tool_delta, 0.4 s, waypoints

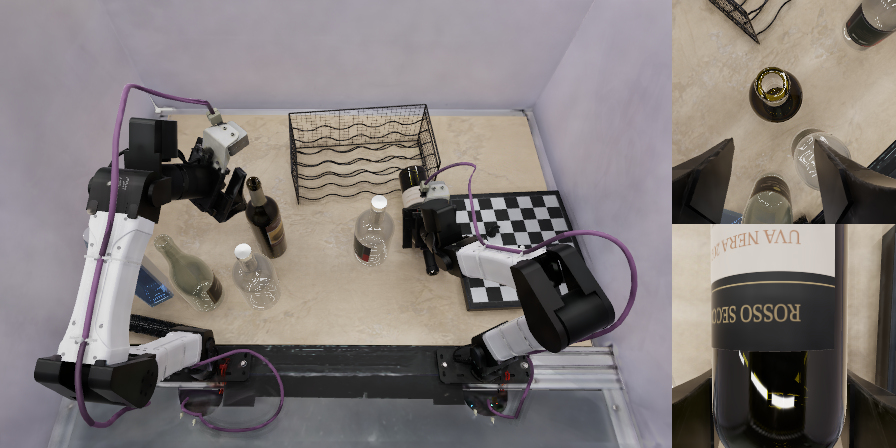R 217 916 482, -5 67 74, 100 -1 8, 73. L -196 643 420, 50 68 54, 73 0 -68, 61. Camera 949, 0 88 48, 100 0 0

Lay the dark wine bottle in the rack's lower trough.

R534498539502503500459 L500500500500500500501
